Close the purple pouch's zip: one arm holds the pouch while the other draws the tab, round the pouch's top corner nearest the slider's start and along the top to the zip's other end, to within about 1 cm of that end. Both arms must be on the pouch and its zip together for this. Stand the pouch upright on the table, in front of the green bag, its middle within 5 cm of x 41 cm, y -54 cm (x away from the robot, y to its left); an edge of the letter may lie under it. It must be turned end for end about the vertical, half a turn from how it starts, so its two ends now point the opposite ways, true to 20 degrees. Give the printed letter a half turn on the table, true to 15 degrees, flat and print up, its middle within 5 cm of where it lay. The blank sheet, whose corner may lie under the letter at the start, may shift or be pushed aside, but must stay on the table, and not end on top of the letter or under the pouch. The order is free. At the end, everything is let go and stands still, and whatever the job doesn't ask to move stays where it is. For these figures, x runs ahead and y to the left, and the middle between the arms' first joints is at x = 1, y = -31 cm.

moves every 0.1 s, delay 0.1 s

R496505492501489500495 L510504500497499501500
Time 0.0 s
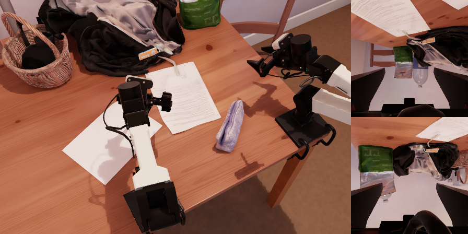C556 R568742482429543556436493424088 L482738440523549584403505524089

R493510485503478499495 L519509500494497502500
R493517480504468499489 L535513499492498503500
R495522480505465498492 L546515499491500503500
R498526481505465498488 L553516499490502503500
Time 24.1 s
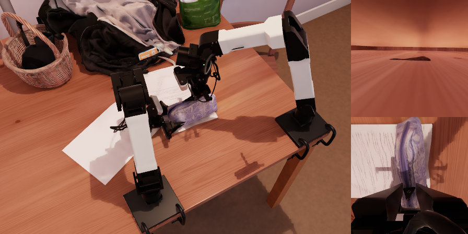C556 R512764449489599493536497407021 L508781441592526531467503594055

R463504485
R464505486
R463505487500500504500
R463506487499500507500
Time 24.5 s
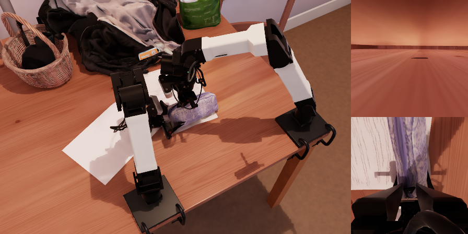C556 R502766444493599493536496407021 L508780441592525531468502595055

R462507486498500510500
R464509487498500510500
R467510488498500509500
R480507493499500506500
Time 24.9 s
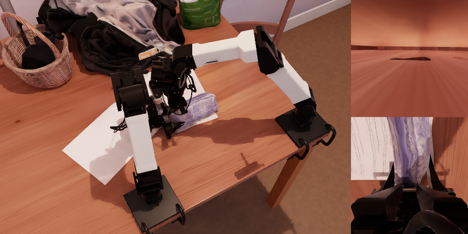C556 R494769440489599493536497407022 L508781441592525531468503595055

R486503496499500505500
R488504497499499504500
R490504498500499503500
R492504498
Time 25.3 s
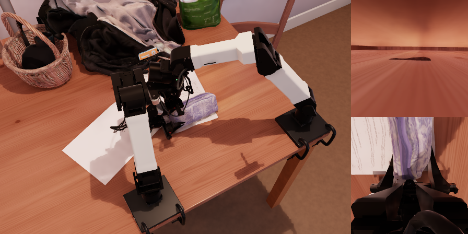C556 R491769439486599492536497407022 L508781441592525530468503595055

R494505499
R496504500
R499504500
R501504501
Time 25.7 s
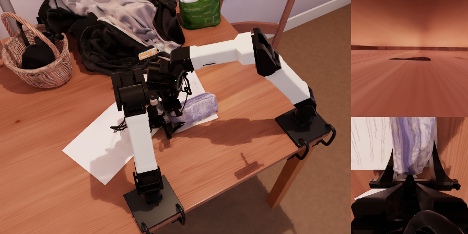C556 R488770438483598491536498407022 L509781441592525530468503595055

R503503501
R504503501
R505502501
R504502501
R504502501
R504502501
R504502501
R503501501
R503501501
R504504501
R505507502
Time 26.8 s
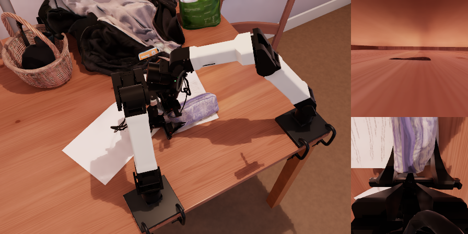C556 R488770438482598491536498407021 L509781441592525530468503595055

R505507502
R505506501
R505506501
R505506501
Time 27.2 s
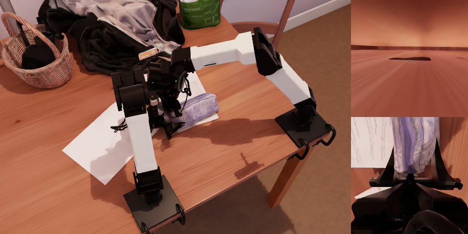C556 R488770438481598491536499407021 L509781441592525530468503595055

R505505501500501497500
R505505501500501497500
R505505501500500497500
R505505501
R505505501
R505505501
R505505501
R506505501
R506505501500500497500
R505505501500500497514 L500500501500500500534
R505505501500501497514 L500500501500500500534
R503502499499500498509 L500501501500499501528
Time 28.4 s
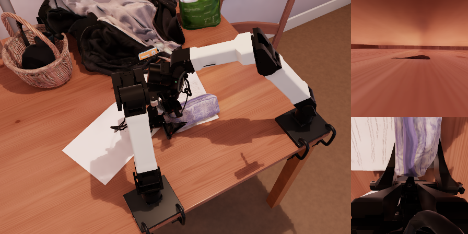C556 R490773439485599493536498407030 L509780441593523530469503595071

R492489498499500505500 L499505500499499503508
R492489498499500505500 L499506501499499503500
R494492498499500504500 L499505500499499503500
R496496499 L500504499
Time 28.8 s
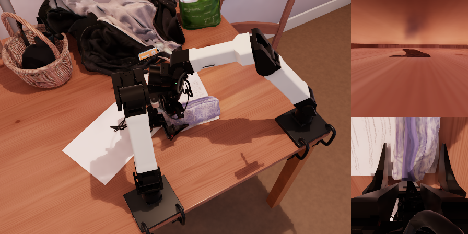C556 R490773439486599492536498407035 L509780441592524530469502595088

R508488501500500500529 L492500491499501502500
R519479504501500498529 L484497483498502502500
R532484510503500492538 L472493478497501503500
R540498515505500487524 L466489477497501503500
